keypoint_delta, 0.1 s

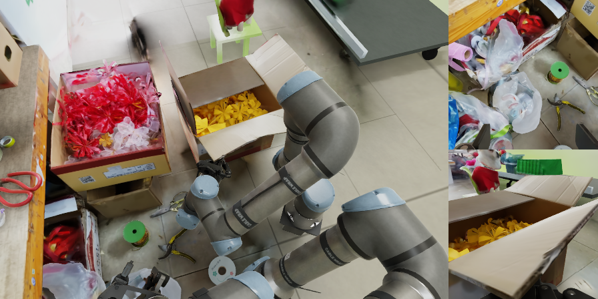R -7 917 508, 35 31 88, 93 -1 -37, 0. L -190 670 11, -45 87 18, 37 0 93, 87. Camera 1299, 0 86 51, 100 0 0

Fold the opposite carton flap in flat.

R529412547424535496427536509 L500500500502500504498500496
